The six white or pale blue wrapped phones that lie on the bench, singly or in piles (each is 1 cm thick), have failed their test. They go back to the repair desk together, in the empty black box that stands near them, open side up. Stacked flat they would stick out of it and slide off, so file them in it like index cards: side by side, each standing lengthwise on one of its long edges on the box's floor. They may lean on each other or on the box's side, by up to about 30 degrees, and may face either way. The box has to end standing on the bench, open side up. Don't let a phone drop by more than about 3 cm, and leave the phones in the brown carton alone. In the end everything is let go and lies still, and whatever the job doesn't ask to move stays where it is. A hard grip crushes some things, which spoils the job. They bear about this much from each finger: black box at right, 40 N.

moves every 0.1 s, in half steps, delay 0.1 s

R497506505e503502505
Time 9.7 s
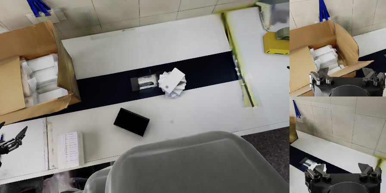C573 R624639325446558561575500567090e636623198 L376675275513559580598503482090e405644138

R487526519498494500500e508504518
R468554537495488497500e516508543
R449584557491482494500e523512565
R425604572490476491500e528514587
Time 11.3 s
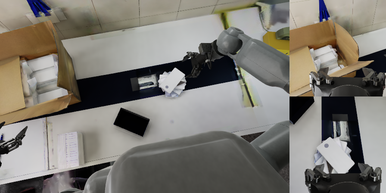C573 R546731351468595499472491596090e623620285 L376675275513559580598503482090e405644138

R447580474510438467500e395456600
R466568479510444469500e395456583
R481554485509450471500e401458568
R492540490508456475500e411464552
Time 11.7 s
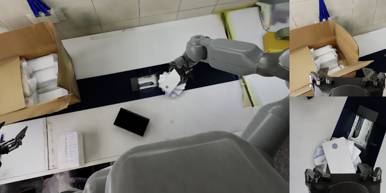C573 R539745347489599498437494577090e605613302 L376675275513559580598503482090e405644138

R499528494505464481500e427470538
R503518497504474484500e444478525
R503510503502484490500e466486514
R501502502501494496500e484494506
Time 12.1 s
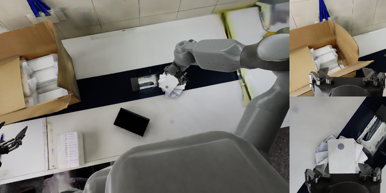C573 R539749346499600499424500565090e594608308 L376675275513559580598503482090e405644138

hold
hold
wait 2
R498506500
R494510499
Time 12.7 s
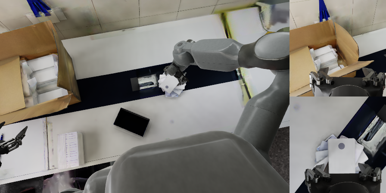C573 R539749347500600500423500563090e592608309 L376675275513559580598503482090e405644138

R495514497
R493516494
R495520497
R495524497
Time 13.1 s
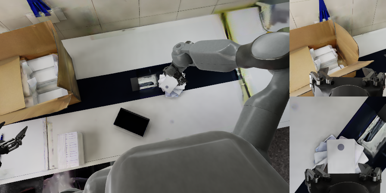C573 R538751346500600500423500563090e591609309 L376675275513559580598503482090e405644138

R499522498
R499516498
R500508500500500500469
R500502500500498500469
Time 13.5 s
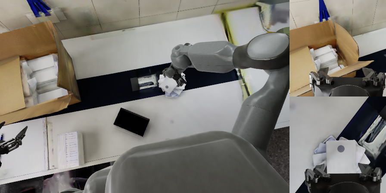C573 R538755346500600500423500564086e590611310 L376675275513559580598503482090e405644138

R500500500500498500477
R498500500500500500488
R498490500500500500488
R500480500500500500488
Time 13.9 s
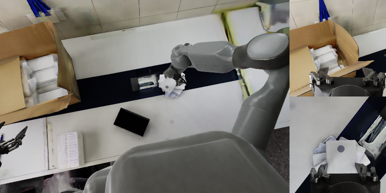C573 R538755346500600500423500563072e590611310 L376675275513559580598503482090e405644138

R498472500
R500470502
R500470502
R500468502
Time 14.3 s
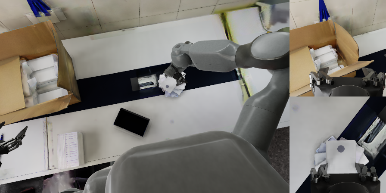C573 R538750346500600500422501563072e591608309 L376675275513559580598503482090e405644138

R498468501
R498470501
R498480501
R498490501
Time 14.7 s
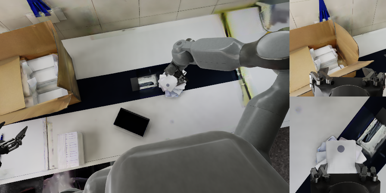C573 R538745346500600500422500563072e592606308 L376675275513559580598503482090e405644138

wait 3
L501500504e495500503
L507504514500504502500e485498509
L517508531497510505500e469494519
L526512546496514509500e454490530
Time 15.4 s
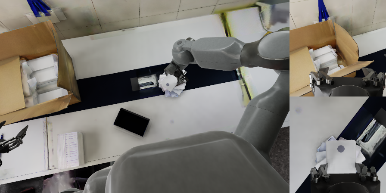C573 R538744346500600500423500563072e593605308 L377675277514559579598504480090e403644140

L537516559497518512500e442488541
L549520568496524516500e434486552
L561522577496528517500e424482568
L572522584495530519500e418476581
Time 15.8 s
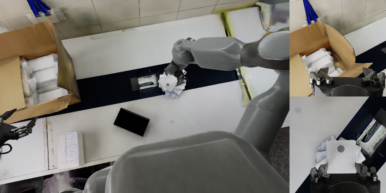C573 R538744346500600500423500563072e593605308 L384679289519563575594512467090e391641149

L584526585497534522500e417472593
L597528584496536526500e420468606
L610530581498538526500e425464620
L622530575500542527500e433460630
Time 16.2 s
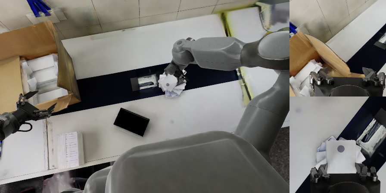C573 R538744346500600500423500563072e593605308 L404685309525569568578528443090e374634172

L628534565501544529500e445456639
L636534556503546530500e457454648
L646538544505548528500e470454653
L647538532507548529500e486450655
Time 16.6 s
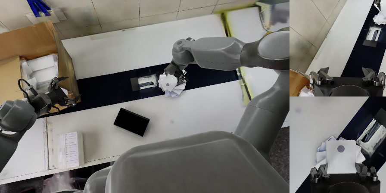C573 R538744346500600500423500563072e593605308 L431691321530573561549543424090e365625201

L645540515507550529500e503446655
L644540502508550527500e518450653
L638540491508548525500e532452648
L633540477511548523500e544452641
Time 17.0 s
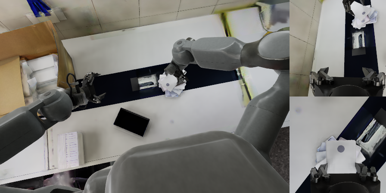C573 R538744346500600500423500563072e593605308 L456698323535576556516553417090e366616228

L626540467509548521500e554456631
L615540458508546518500e563460619
L604538456510544517500e568464607
L591536448509540515500e570468593
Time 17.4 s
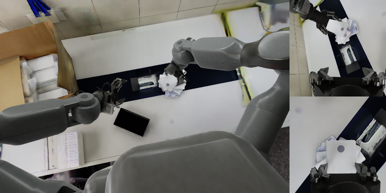C573 R538744346500600500423500563072e593605308 L481706318541577549481560422090e377608253

L577534447507536512500e569472579
L563530452506532510500e564476565
L552526455504528509500e557480553
L540520463504522507500e548486541
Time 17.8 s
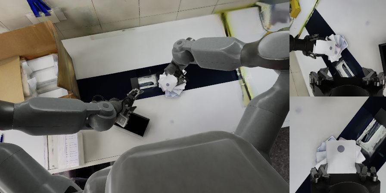C573 R538744346500600500423500563072e593605308 L496712308546578542459561432090e390602269

L528514472503516505500e535490527
L514510483501510502500e519492515
L506502493e509496506
hold
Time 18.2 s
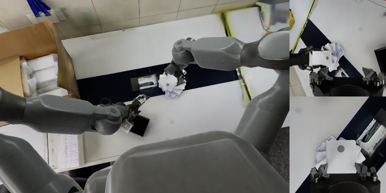C573 R538744346500600500423500563072e593605308 L501715303548579539451561438090e396601274

hold
hold
hold
L500500500500500500460
L500500500500500500460
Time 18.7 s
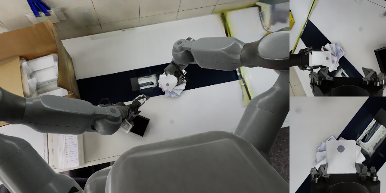C573 R538744346500600500423500563072e593605308 L501715303548579539450561438085e397600275

L500500500500500500460
L500500500500500500470e507490504
L500500500500500500481e507490504
L500500500500500500491
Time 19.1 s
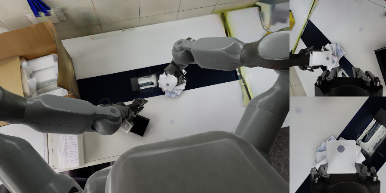C573 R538744346500600500423500563072e593605308 L501715303548578539450561439033e397600275

hold
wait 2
R500502498e500500500
R501502494496508499490e498500501
R501504488492516498490e493502504
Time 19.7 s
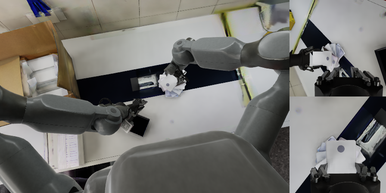C573 R538744345500600499423501564072e593605308 L501715303548578539451561438031e397599275

R500506484490524500490e488504505
R494508474486530499490e485504509
R496508466480534497490e481506510
R489508460476538496490e479508511
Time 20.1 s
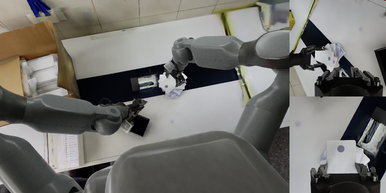C573 R536745341499599490437507577072e591606309 L501715303548578539451561438031e397599275

R483504459474542496490e476508513
R473500452472544497490e474508512
R463494450469546499490e474508512
R455488450467548498490e474508512
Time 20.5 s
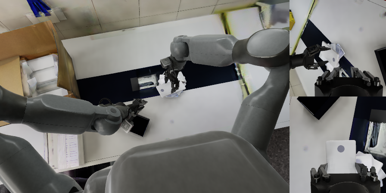C573 R531744331494596471464525590072e587607311 L501715303548578539451561438031e397599275

R444482451465548500490e472510512
R435476455465544502490e472510512
R431470460465542502490e472510512
R426464467464542504490e473510510
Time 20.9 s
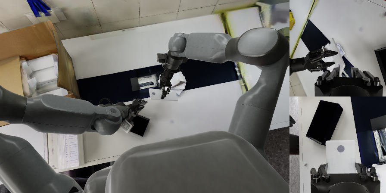C573 R518739321479585452494548588072e582609313 L501715303548578539451561438031e397599275

R424462475466538504490e475510508
R428462482470534505490e477510509
R433460490472530505490e480508507
R442462494474524506490e480508505
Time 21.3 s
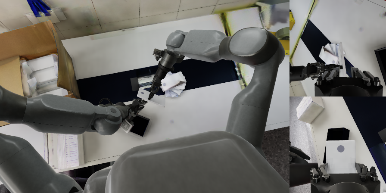C573 R502729316461571442514567573072e578610315 L501715303548578539451561438031e397599275

R451470498480520505490e484508506
R466480498485514502490e489506503
R482490500491508502490e491504502
R492498500e496502501
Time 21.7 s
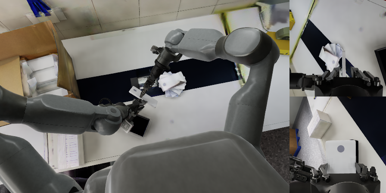C573 R493723316451562439520577561072e575611315 L501715303548578539451561438031e397599275

hold
hold
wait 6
R498492491
R495486486
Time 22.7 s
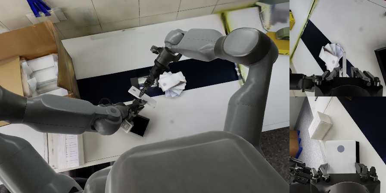C573 R493723315450561438520577560072e574611315 L501715303548578539451561438031e397599275

R494480484e480462497
R493478486e470454497
R498482483
R496482483
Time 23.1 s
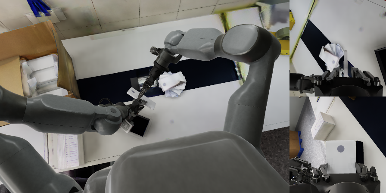C573 R491719312450561438520578560072e572605315 L501715303548578539451561438031e397599275

R496488491e484476496
R499494498e484484498
hold
hold
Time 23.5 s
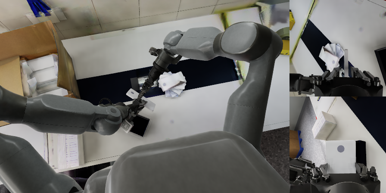C573 R491718311450561438521577560072e570602314 L501715303548578539451561438031e397599275

hold
L500500500500500500469
L500500500500500500469
L500500500500500500480
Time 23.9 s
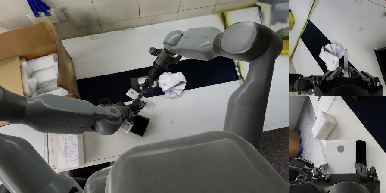C573 R491718311450561438520577560072e570602314 L501715303548578539451561438015e397599275

L500498500500500500491e510490502
L500498500500500500491e510490502
L500500500500500500491
R502500500500500500518
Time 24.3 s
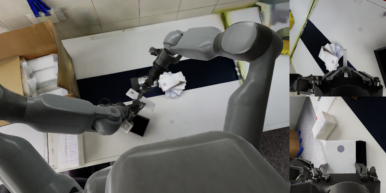C573 R491718311450561438520577560072e570602314 L500715303548579539450561438010e398598275

R502500500500500500518
R503498503500500500515e476484498
R505494505500500500505e471480499
R512490509
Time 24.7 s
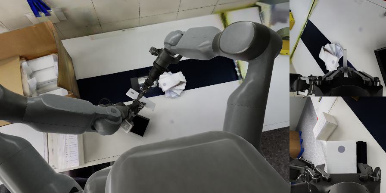C573 R491717311450560438520578560089e568600314 L501715303548578539451561438010e398598275

R511482515
R512476517
R513474515e491476494
R508484510e489482495
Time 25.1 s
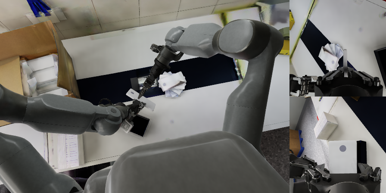C573 R493713313449560438520578560089e566597313 L501715303548579539451561438010e398598275

R502496507
hold
hold
hold
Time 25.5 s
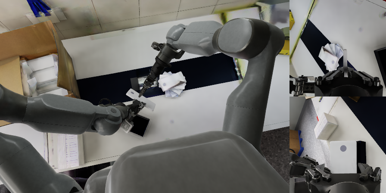C573 R493712314450561438520577560089e565596313 L501715303548579539451561438010e398598275

hold
R512512501503498497500e498500500
R539544508515490489500e498498500
R580582520531478481500e498498500
R611604534543468478500e496496499
R629610552549462475500e496496499
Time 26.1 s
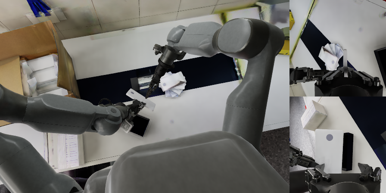C573 R505724317462574445519565574089e565595313 L501715303548579539451561438010e398598275

R637604571553456476500e496496499
R627588585556450481500e494494499
R610568589553446486500e494494499
R583548582546448491500e494494499
